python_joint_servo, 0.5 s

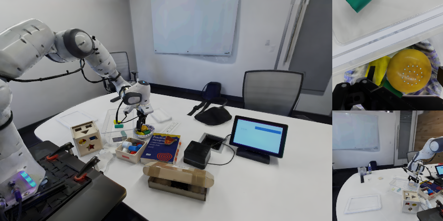R joints 11 63 -12 -89 41 147 38, 654 22 47, 2 19 -98, 94 33 8, 88. Camera -60 -638 660, 75 48 -45, 52 -85 -4
arm.servo_j([0.186, 1.092, -0.204, -1.562, 0.710, 2.572, 0.669])
arm.gripper.move(0.088)

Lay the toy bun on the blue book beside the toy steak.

arm.servo_j([0.174, 1.110, -0.192, -1.542, 0.710, 2.581, 0.666])
arm.gripper.move(0.033)
